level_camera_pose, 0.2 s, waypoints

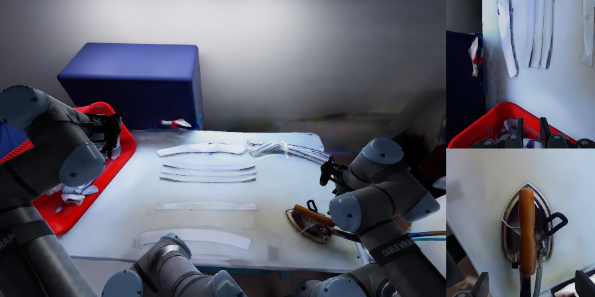R 398 719 323, 0 100 0, 49 0 87, 88. L -339 515 430, 1 88 47, -2 47 -88, 20. Camera 953, 1 78 62, 100 -1 0
R599680331500600500549500587088 L415629358501588547498547412020

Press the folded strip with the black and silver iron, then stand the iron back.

R599677330500600500549500587088
